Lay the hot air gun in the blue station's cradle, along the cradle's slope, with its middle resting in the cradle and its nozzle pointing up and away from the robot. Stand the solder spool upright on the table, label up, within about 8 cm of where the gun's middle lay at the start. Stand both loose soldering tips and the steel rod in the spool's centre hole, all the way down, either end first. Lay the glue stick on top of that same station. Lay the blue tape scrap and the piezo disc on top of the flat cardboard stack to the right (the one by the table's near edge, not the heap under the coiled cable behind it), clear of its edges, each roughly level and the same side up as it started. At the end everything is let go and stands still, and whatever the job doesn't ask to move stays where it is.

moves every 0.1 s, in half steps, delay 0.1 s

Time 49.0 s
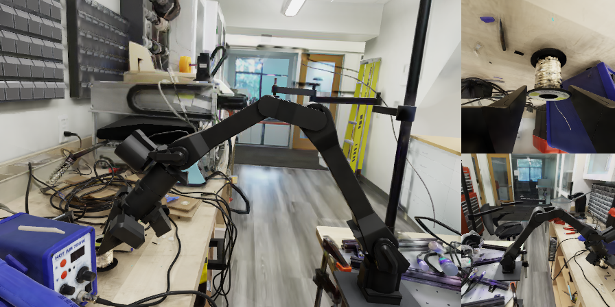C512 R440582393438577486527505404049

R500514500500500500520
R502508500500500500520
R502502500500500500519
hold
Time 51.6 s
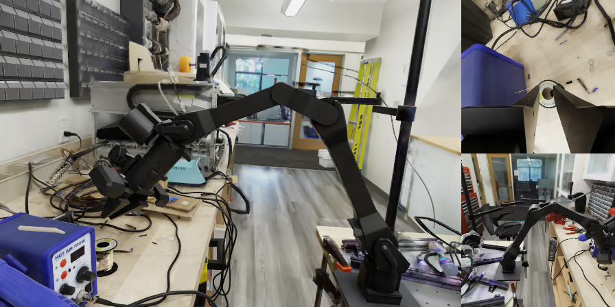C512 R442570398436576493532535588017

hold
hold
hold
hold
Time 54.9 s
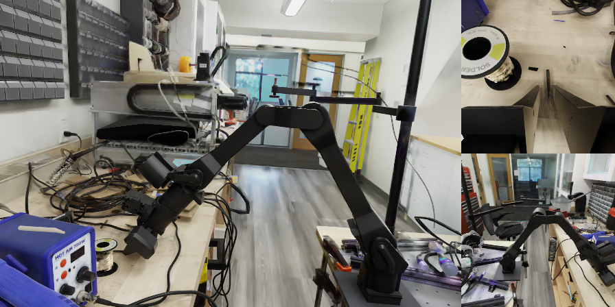C512 R447595410435576498497500600004

R502504500
R502504498
R502504500
hold
R500474500
R500444500
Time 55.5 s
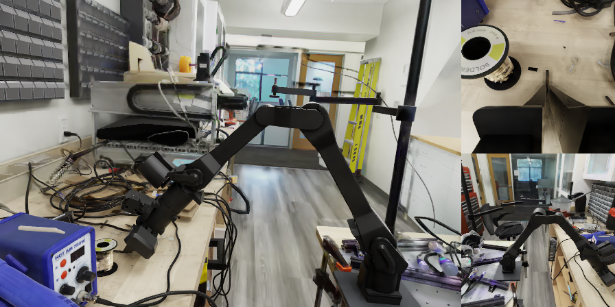C512 R447595410436576498496499600002

R495414484499498508498
R489400469499494516498
R485396447500492520498
R482396437500492520498
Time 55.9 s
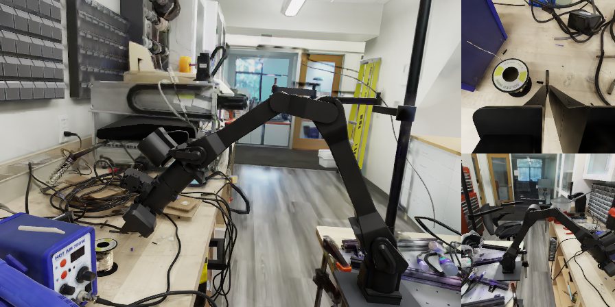C512 R445577404430571496493499600002

R486434459465526511498
R495476488428560499498
R500500504409578492498
R500500502409578492498
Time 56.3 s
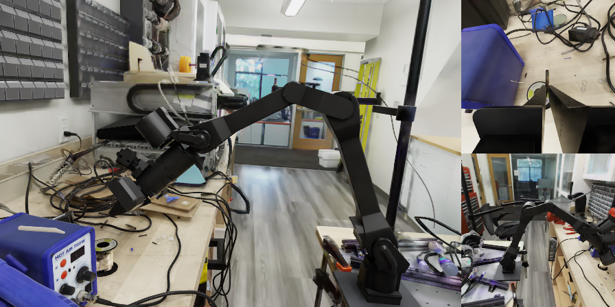C512 R444569399426568494525536590002

R500496498411578494498
R500498500411578492498
R500496502409578492498
R500498502409578492498
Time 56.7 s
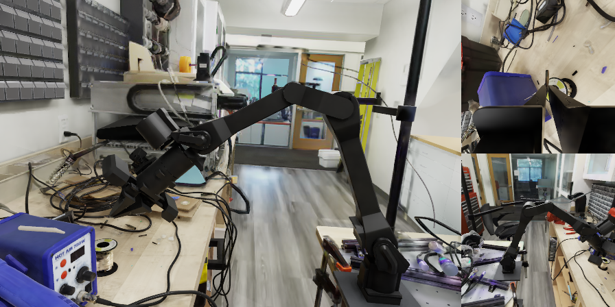C512 R444569398427568494564571529002

R500498500411578492498
R500498500409578492498
R500498500409578492498
R500498500409578492498
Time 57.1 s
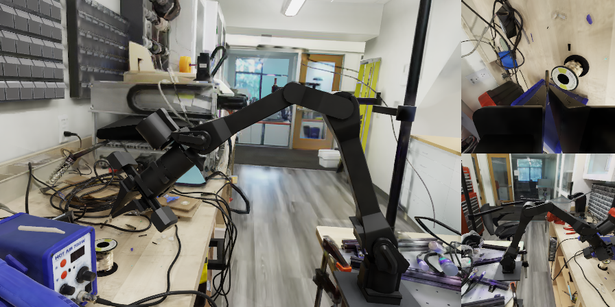C512 R444569398427568494564564458002

R498496500411578494498
R500496500411578494498
R500496500445546497498
R500498500482514500498
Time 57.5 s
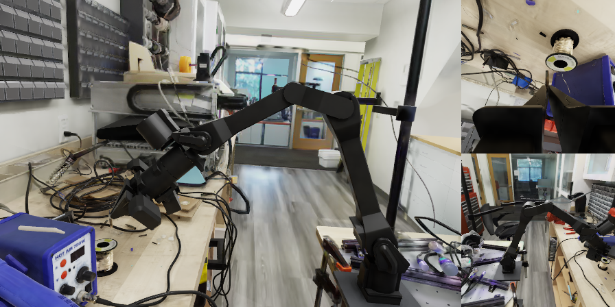C512 R443569398427568493523515404002

hold
hold
hold
R498496502
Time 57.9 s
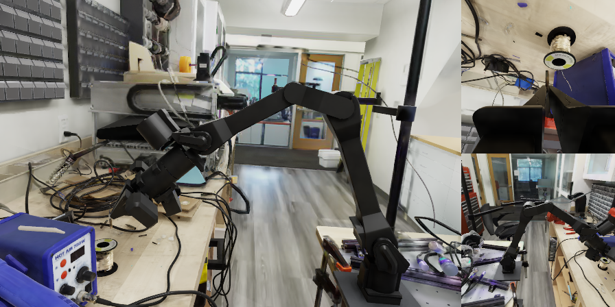C512 R443569398427568493525518405002

R498496500
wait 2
R497504492494506499498
R494516476480518498498
R491524465470528497498
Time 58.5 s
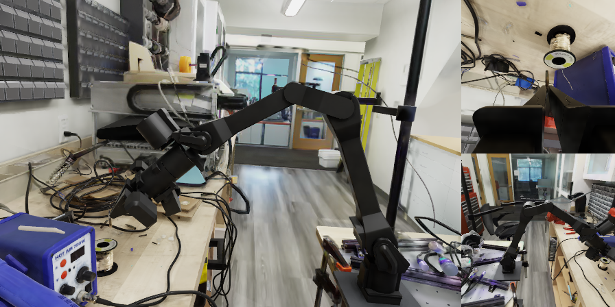C512 R443569396427567493521513403002

R493524468472524497498
R497514484486512497498
R500504498
hold
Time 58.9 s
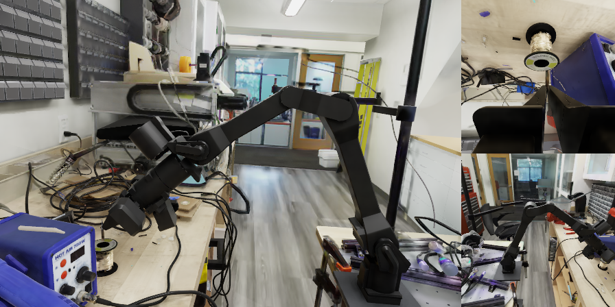C512 R442572392427568493510500400002

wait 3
R500506502504500500498
R500512502506500497498
R502516504506500495498
R502516502
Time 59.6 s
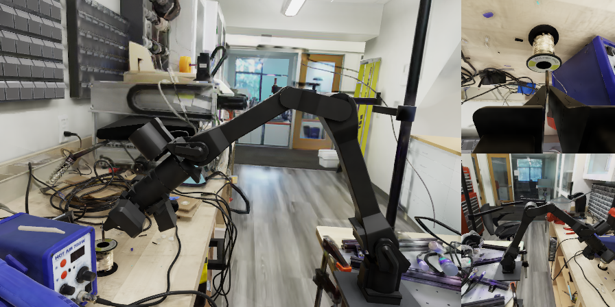C512 R442573392427569495510502401002

R502518502
R500520500
R500520500
R500518500
